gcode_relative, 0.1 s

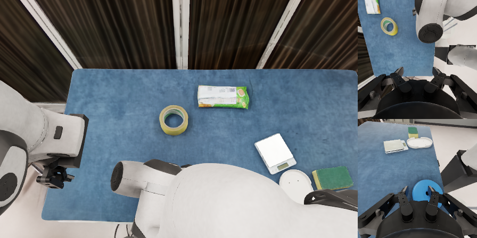R 290 -74 43, -2 -67 -74, -100 -5 6, 57. L 331 243 316, 0 0 -100, -100 1 0, 85. Camera 224 -13 849, 36 3 -93, 3 -100 -2

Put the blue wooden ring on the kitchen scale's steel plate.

T1 G91 G1 X0.0 Y-0.3 Z-2.6 A0.0 B0.0 C0.0 S57.1
